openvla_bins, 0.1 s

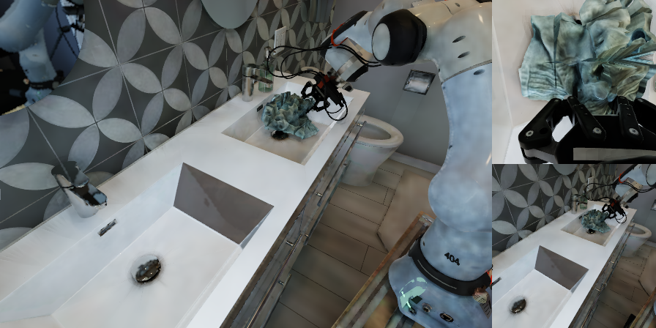R 259 -255 1142, -56 49 66, -65 -76 1, 50. Camera 647, 0 -76 -65

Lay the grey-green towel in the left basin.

130 121 115 128 127 128 28
